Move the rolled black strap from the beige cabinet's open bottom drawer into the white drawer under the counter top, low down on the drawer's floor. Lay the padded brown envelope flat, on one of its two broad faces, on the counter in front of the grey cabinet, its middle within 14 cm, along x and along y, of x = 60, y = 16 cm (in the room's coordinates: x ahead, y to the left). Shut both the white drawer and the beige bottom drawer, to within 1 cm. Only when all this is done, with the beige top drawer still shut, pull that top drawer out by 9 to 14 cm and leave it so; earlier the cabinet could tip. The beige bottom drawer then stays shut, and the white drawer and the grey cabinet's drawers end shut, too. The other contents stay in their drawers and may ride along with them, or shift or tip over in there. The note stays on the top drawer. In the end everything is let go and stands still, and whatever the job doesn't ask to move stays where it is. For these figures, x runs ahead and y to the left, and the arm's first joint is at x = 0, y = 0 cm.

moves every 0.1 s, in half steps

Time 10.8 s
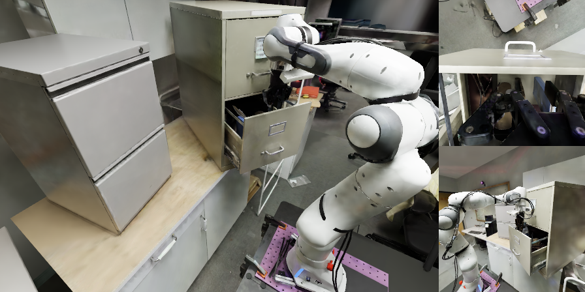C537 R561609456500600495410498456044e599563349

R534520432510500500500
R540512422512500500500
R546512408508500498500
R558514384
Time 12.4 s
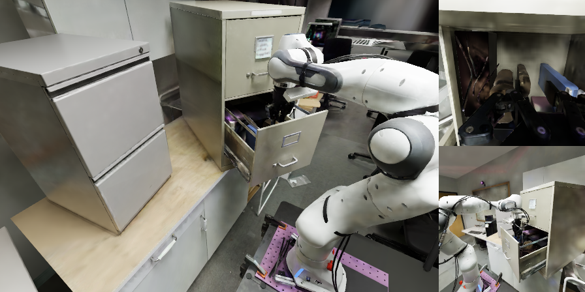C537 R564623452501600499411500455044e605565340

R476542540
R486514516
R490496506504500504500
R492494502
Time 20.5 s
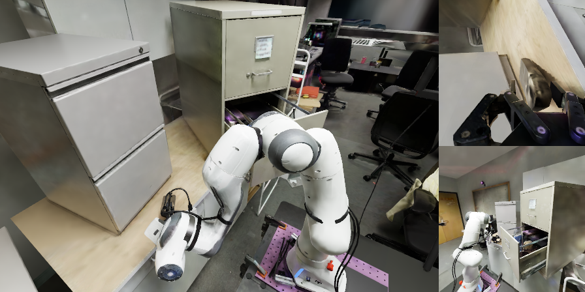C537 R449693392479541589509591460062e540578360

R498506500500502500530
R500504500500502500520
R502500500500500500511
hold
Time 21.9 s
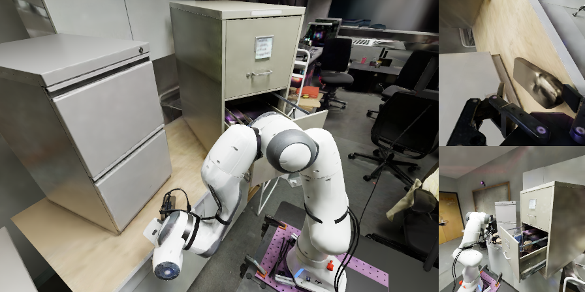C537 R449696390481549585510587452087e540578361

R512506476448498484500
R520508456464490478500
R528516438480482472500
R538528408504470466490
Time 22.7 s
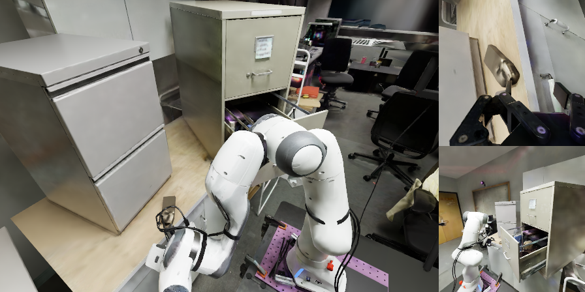C537 R456703367477554581541581458067e539579355

R484596432530470498488
R462618456522478514476
R446632470516486524486
R444618494512492522483
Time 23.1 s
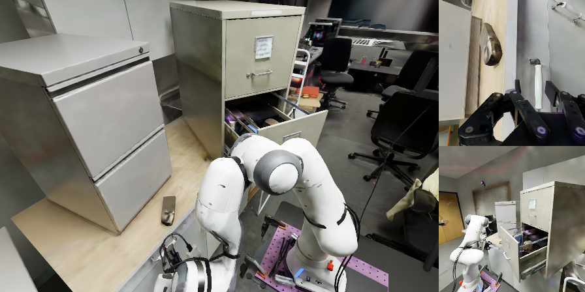C537 R453717360463542583541588474043e527590351

R446600510508496518494
R452572530504500512500
R456550542500502506500
R460536550
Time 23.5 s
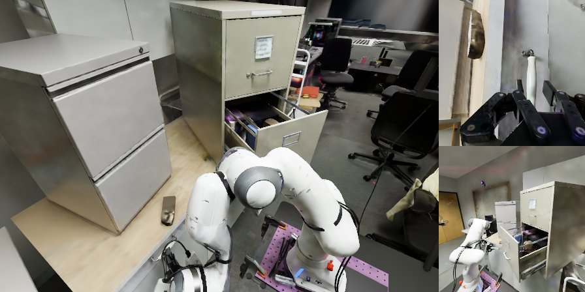C537 R447727364460536584536591478038e519600351

R462534550
R474532534
R484530518
R490526504
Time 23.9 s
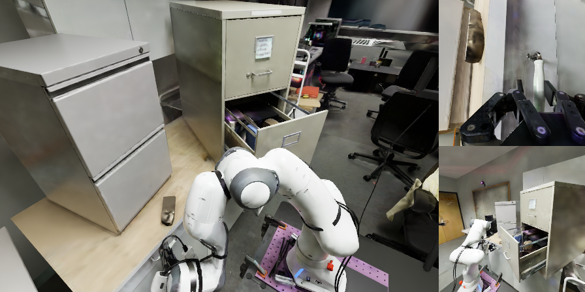C537 R444729370460535585535591478038e518602353

R494522496
R494522496494498498462
R494518498496498498462
R496514502498500500465
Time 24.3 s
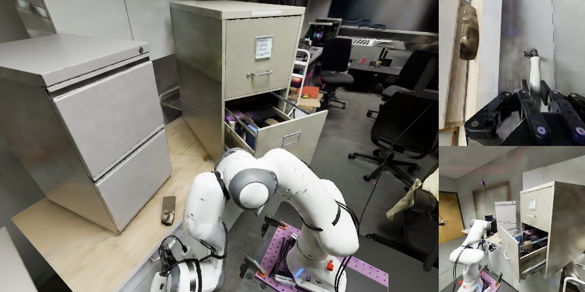C537 R443731369460537584535591477020e517603353

R498508502498500500475
R498502502500500500486
R498498502500500500488
R498498502500500500488
R498498502500500500488
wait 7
R522498486
R546498470
R572500454496500494490
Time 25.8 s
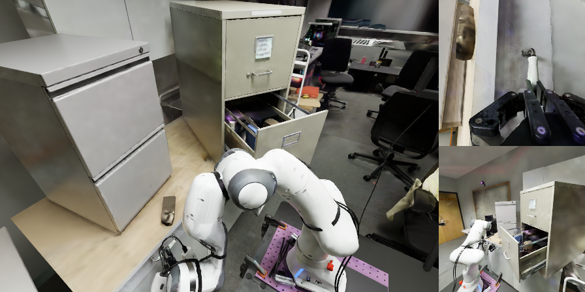C537 R444732369460537584535591477012e517603353

R596500438492500488490
R614500426488500482490
R624500418484500476490
R628502416482500474490
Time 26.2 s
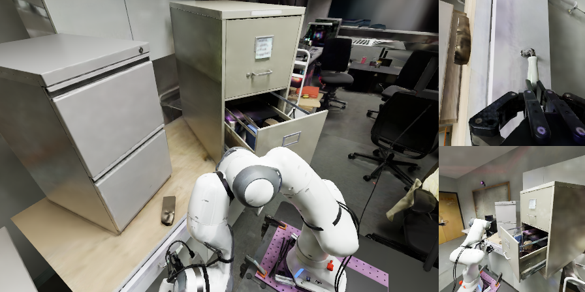C537 R454732362463542583540588473012e519600352

R626502418480498472490
R624502420480496470490
R622502422480496468490
R620502422480496468490
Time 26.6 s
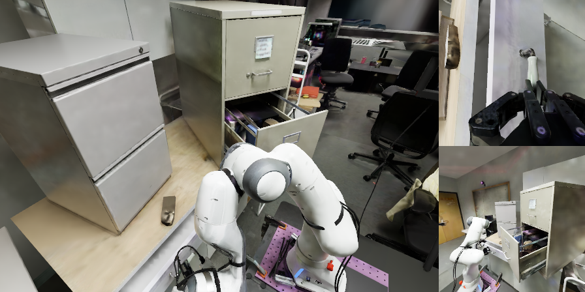C537 R468732353468551580547582467012e523594350

R620504422478496466490
R620504422478496468490
R620504424478496468490
R594504440484496474490
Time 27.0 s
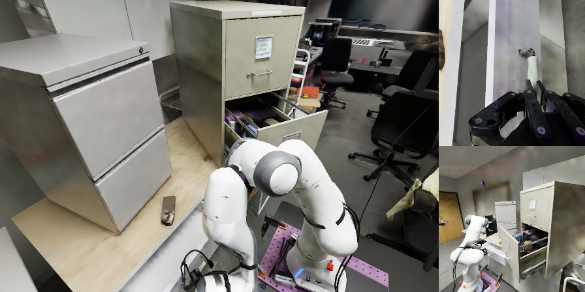C537 R480731344474560575556573461012e527589350

R568504458488496480490
R530504482492496486521
R502504502492496488521
R500504502494496488521
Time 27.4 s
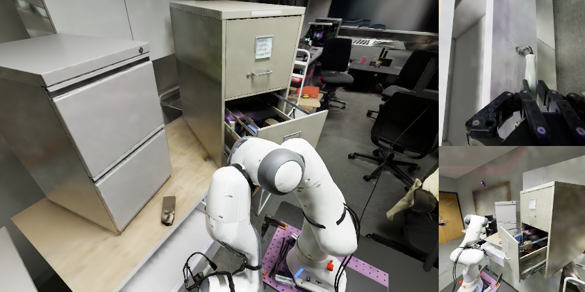C537 R484733341476565572560569458026e528588350

R500496510498498492512
R502492510
R504490508
R504490506
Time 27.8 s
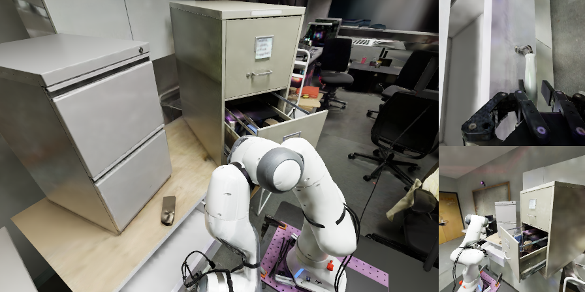C537 R483733341477566571561567457033e528588351

R504490508
R504490506
R504490506
R504490504
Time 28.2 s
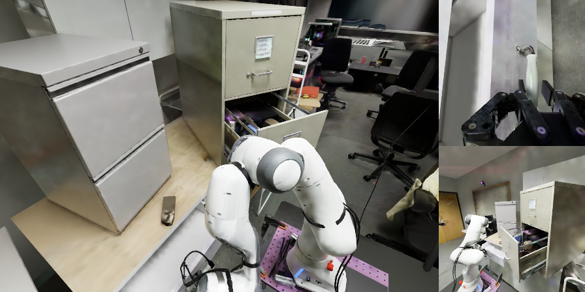C537 R483733342477566572562567459033e528588351

R504490502
R506492502
R506494500
R504498500
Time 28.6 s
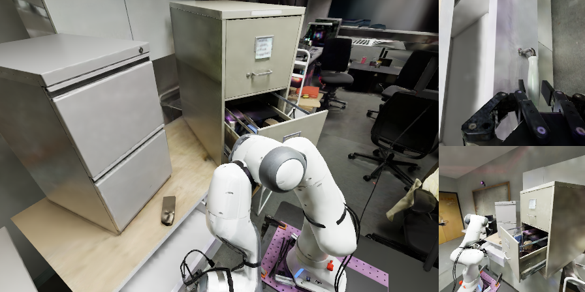C537 R484732342477566572562567459033e529587351

hold
hold
hold
hold
R508472474
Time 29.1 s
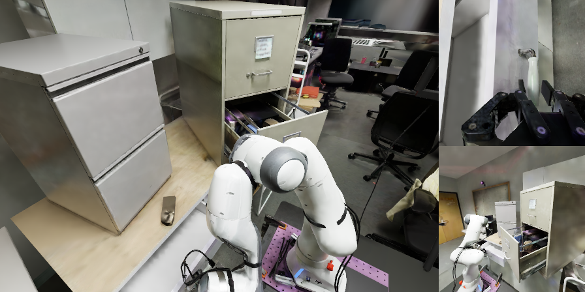C537 R484732342477566572562567459033e530586350

R518442450498504502500
R518392464496516506506
R514350492494526512506
R510318538494538518512
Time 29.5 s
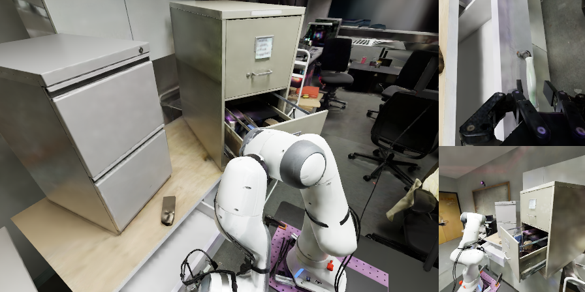C537 R487719336484568572555566449040e540579347

R508302572492546520507
R514304594490550522510
R518308602490552522500
R528320608492554524506
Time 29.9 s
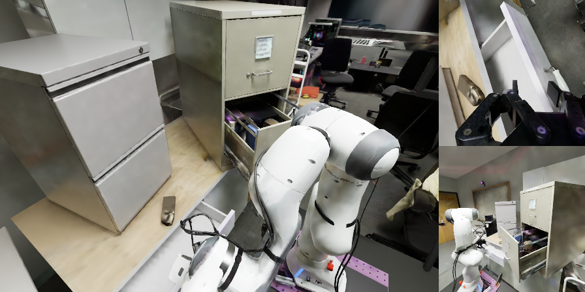C537 R487692347498572569532566432051e568565343

R534330612492556524500
R540348618490560524500
R546360624488562522500
R554368628488566520500
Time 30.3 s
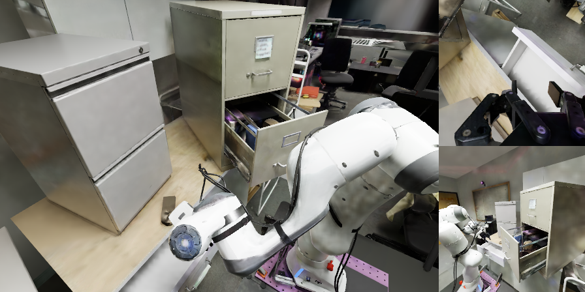C537 R491668363508578562498562422053e592564336

R558374626488566518500
R558376622486568516500
R554376618486568514500
R552376618484568512500
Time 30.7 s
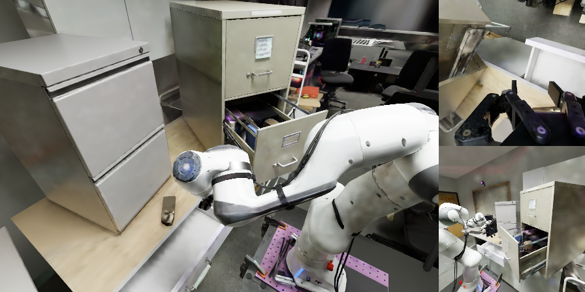C537 R498649381516585551463553424053e603566333

R550378616482570512500
R548380616480570512500
R546380614480572512500
R544382614480572512500
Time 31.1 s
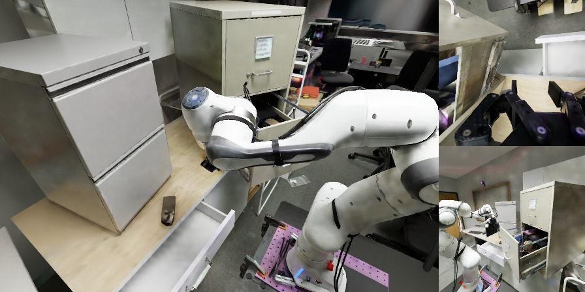C537 R505629399519591536433539436053e604566333

R540382614480574512500
R540388614478576510500
R538396616478576510500
R552414616478570506500
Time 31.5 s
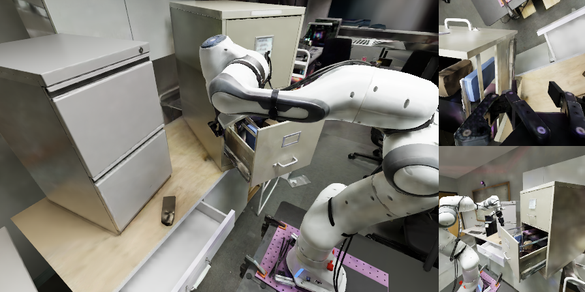C537 R513610415516596522412524459053e600565335

R566430616478566504500
R596454612478556502500
R618474610480550502500
R642492606482544500500
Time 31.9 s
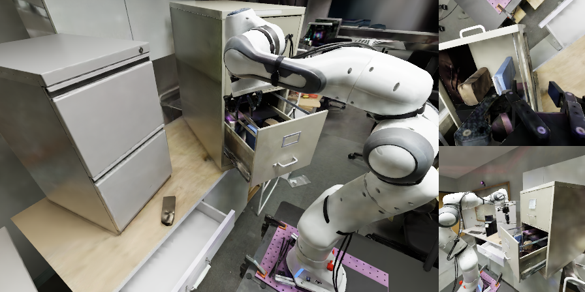C537 R528601432512599511402514483053e597564340

R658504602482536498500
R660520594484530496500
R658532586484526496500
R640558574486518494500
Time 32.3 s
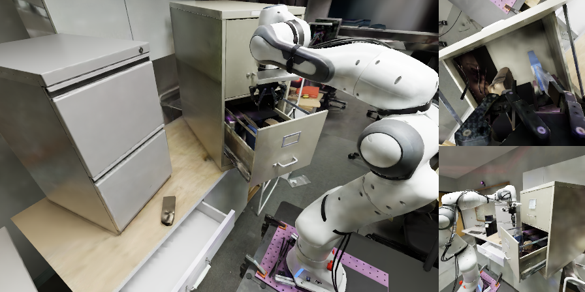C537 R551601446508600504400508497053e598564341

R624582568490512492500
R606608562492508490500
R600626556494504486500
R600626550494502486500
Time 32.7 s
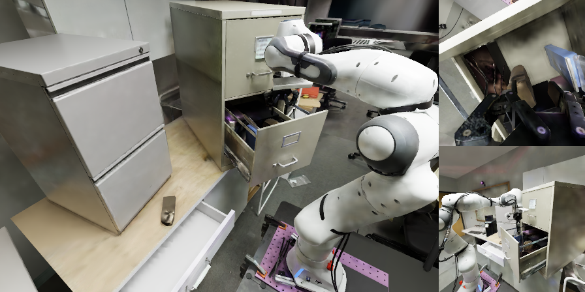C537 R566613454506600502400506500053e600564342

R600620548494502486500
R602600546494502486500
R604584546494502486500
R578558534494500486500
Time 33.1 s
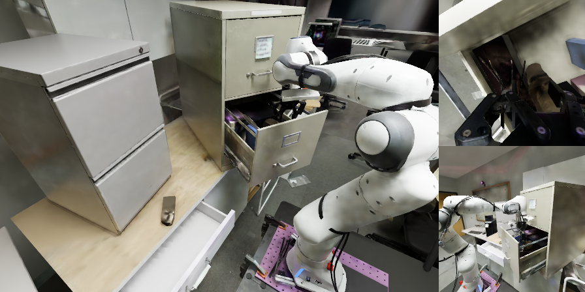C537 R579626460506600502400506501053e601564342

R552540522494500486500
R532526512496500484500
R524520510496500484500
R522518508494500484500
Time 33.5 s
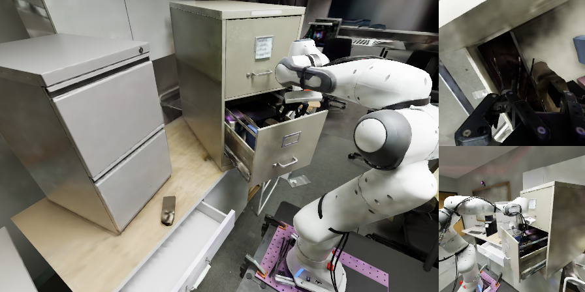C537 R581628462506600502400506500053e600564343

R522518506494502486500
R518516504494502488500
R514512502496502490500
R508504500496502494500
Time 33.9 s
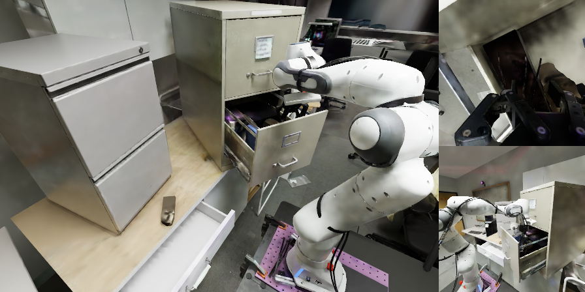C537 R583630463512599501401512500053e599563345

R504498500
R502494498
R502492498
R500492498
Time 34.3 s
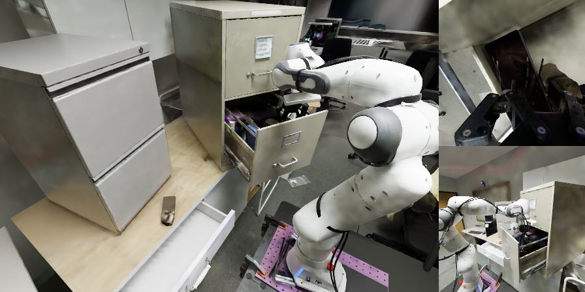C537 R584630463513599500401513500053e598563345

R498494498
hold
hold
hold
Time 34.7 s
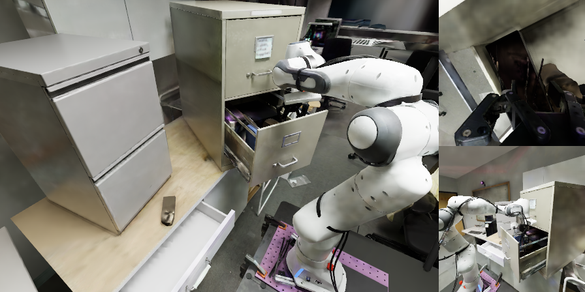C537 R584630463513599500401513500053e598563345

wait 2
R496518496500498500500
R492534494500496500500
R492548494
R494556496
R496558502
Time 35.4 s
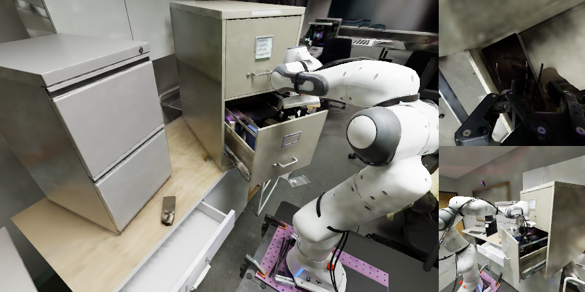C537 R583635461513599498401513499053e598563346

R498558504506498502500
R500544504506498502500
R502530504506498502500
R504516504
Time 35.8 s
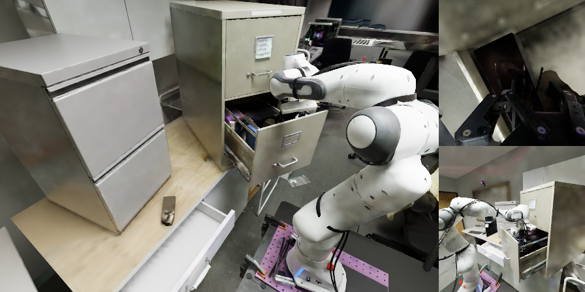C537 R583640461513599497401513498053e598563346

R506510504506500502500
R506508504
R506508504
R504508502
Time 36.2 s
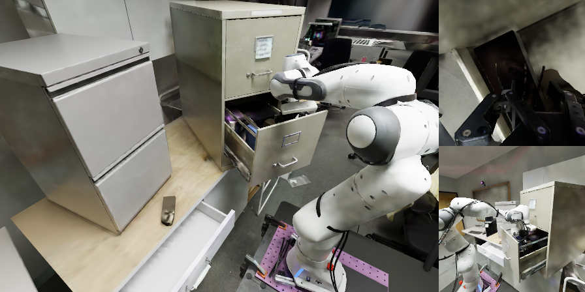C537 R583641462513599499401513498053e598563346

R502504498
R500502496
R500498496
R498498496
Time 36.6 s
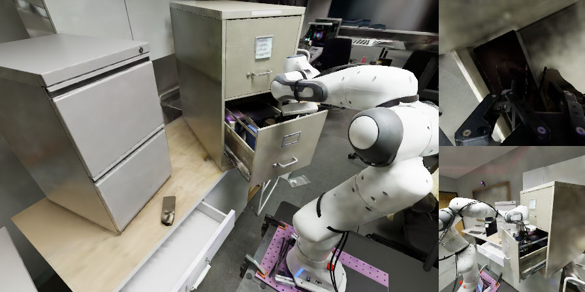C537 R583641462512599500401512498053e599563345

hold
hold
hold
hold
hold
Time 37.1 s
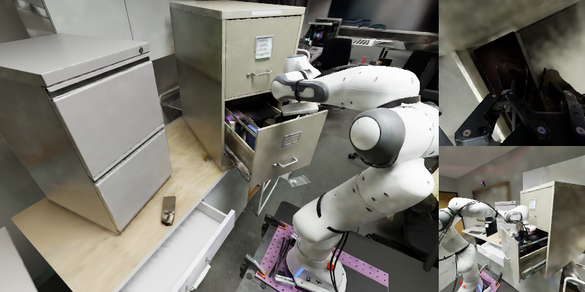C537 R583641462512599500401512498053e599563344

R498500502500500500460
R500500502500500500460
R500500502500500500460
R502500502500500500460
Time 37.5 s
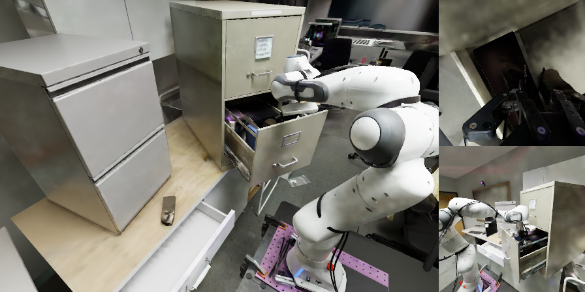C537 R583641462512599500401512498030e599563344

R500500502500500500470
R500500502500500500470
R500500502500500500470
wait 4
R500460502
R498418502
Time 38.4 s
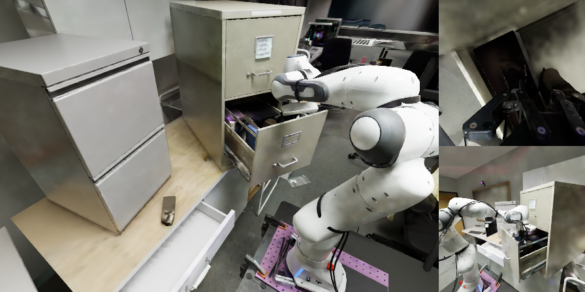C537 R583640462512599501401512498030e599563344

R496374498
R494344492
R486328482
R476322474
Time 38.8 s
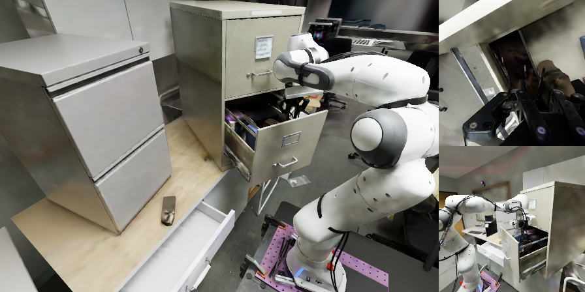C537 R583619462513599503401513500030e599563344

R444348454494492500490
R416376438494488502490
R376424414492482502490
R350458396492480502490
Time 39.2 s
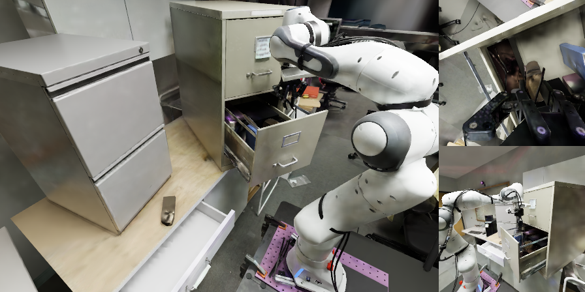C537 R571602454513599503401513494030e599563343

R336480382494480502490
R332490372494480502490
R336496368494480502490
R340500364494478502490
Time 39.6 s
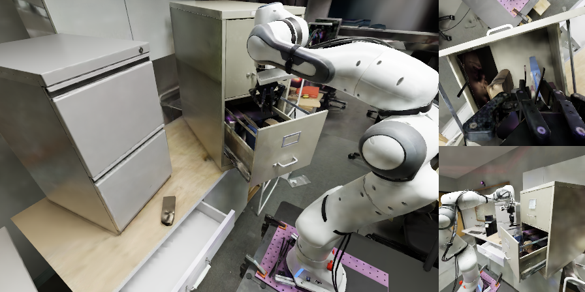C537 R545599439513599505402513483030e598564340

R346506366494478502490
R350508368494478500490
R360530374494474500490
R368548380492468500490
